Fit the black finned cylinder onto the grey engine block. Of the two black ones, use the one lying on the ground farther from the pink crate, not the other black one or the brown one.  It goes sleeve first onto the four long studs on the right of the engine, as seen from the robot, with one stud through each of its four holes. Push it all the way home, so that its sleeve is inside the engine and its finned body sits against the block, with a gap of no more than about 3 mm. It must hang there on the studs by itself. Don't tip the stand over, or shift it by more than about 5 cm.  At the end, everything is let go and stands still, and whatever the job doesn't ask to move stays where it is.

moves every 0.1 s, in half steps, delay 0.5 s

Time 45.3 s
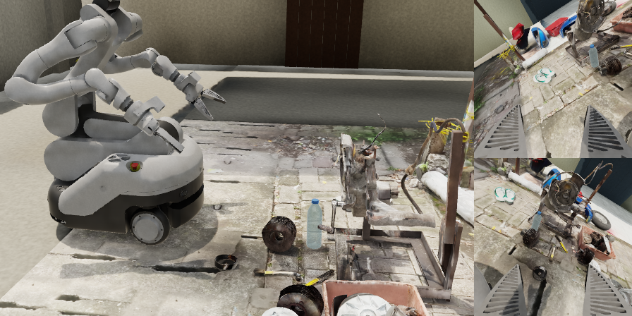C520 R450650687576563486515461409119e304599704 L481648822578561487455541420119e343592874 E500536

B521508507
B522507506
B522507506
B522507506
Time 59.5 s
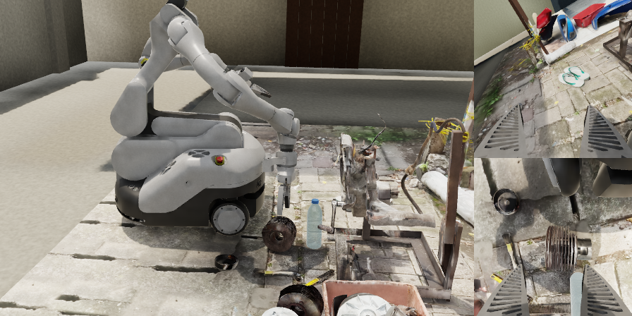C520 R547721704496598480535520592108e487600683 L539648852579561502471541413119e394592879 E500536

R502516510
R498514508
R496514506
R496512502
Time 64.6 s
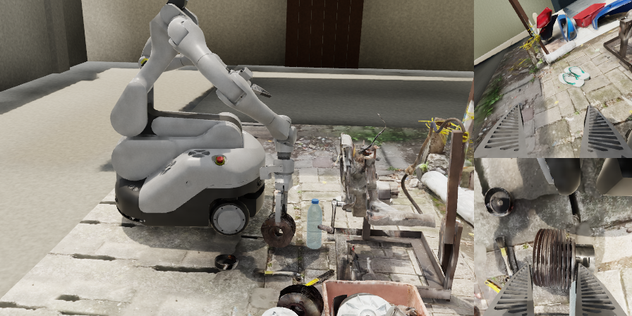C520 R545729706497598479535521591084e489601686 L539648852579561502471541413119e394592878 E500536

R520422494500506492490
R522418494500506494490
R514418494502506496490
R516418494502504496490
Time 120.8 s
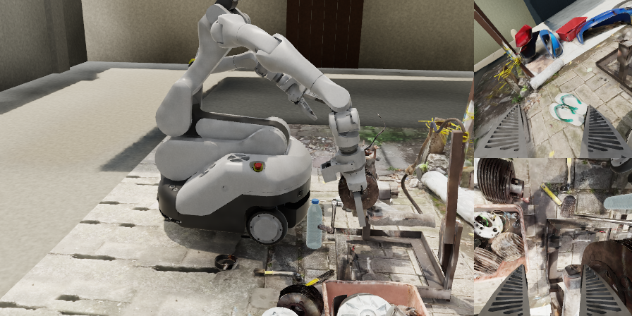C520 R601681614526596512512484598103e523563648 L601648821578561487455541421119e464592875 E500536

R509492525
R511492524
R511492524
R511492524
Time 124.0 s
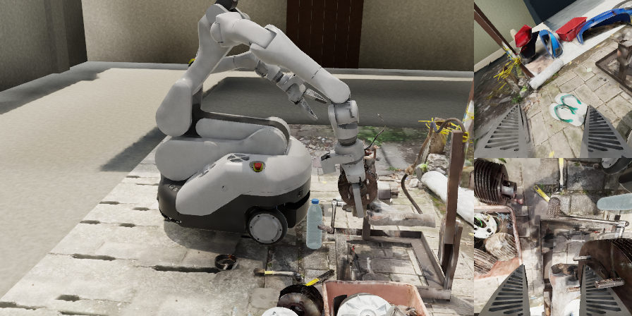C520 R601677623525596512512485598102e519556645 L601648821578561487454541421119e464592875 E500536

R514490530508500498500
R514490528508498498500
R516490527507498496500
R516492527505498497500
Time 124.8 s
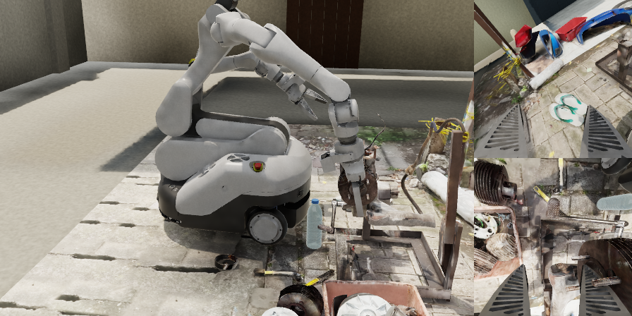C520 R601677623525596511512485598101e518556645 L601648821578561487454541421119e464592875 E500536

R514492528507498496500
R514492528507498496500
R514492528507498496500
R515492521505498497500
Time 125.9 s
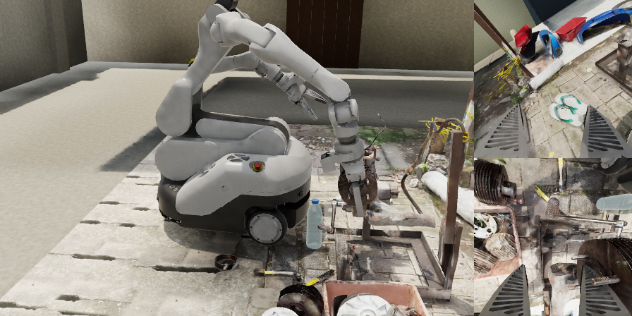C520 R601676623525596512512484598101e518556645 L601648821578561487454541421119e465592875 E500536

R492434471
R496444480
R499458486
R498480492
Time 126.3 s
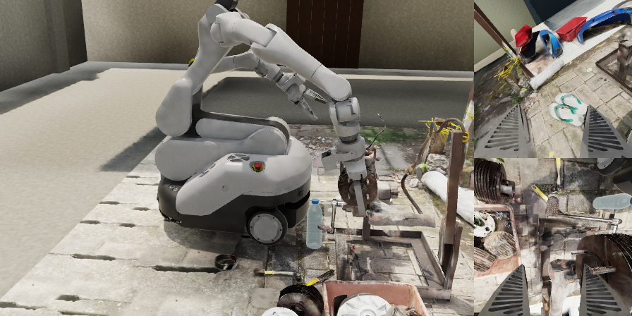C520 R601673621526595515512481598103e519555645 L601648821578561487455541421119e464592875 E500536

R501490496
R499496496
R499498496
R499498496
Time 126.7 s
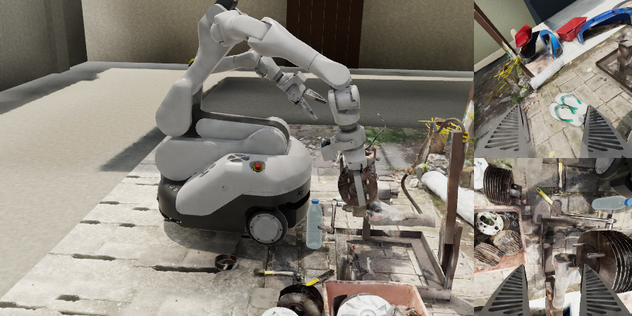C520 R600663617526595515512481598103e517551644 L601648821578561487455541421119e464592875 E500536

R499498496
R499498496
hold
hold
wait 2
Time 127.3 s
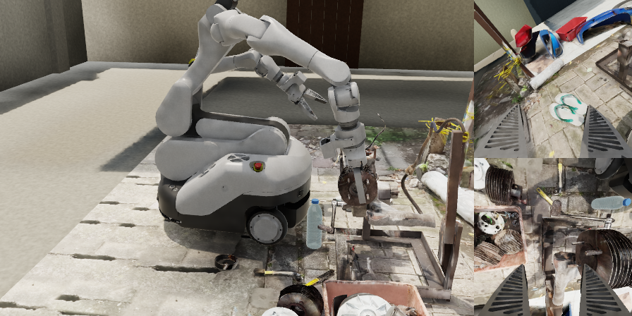C520 R600661616527595515512481598103e517550644 L601648821578561487455541421119e464592875 E500536

hold
hold
hold
hold
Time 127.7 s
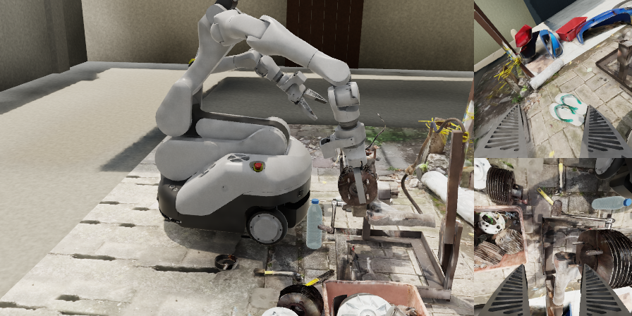C520 R600661616527595515512482598103e516550644 L601648821578561487455541421119e464592875 E500536

hold
hold
hold
hold
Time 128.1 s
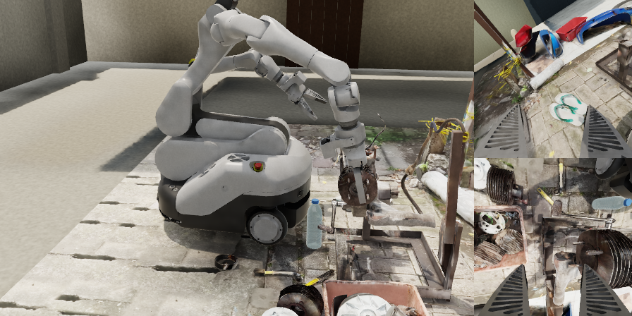C520 R599661616527595515512482598103e516550644 L601648821578561487455541421119e464592875 E500536

hold
hold
hold
hold
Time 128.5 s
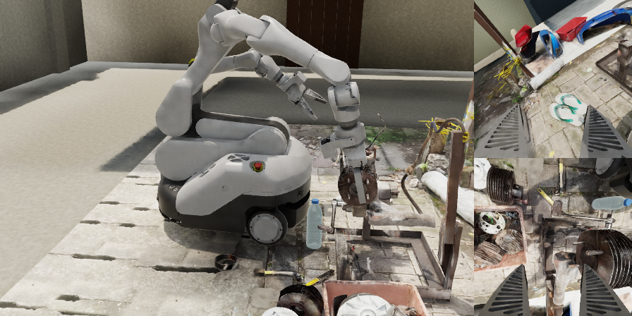C520 R599661616527595515512482598103e516550644 L601648821578561487455541421119e464592875 E500536

done
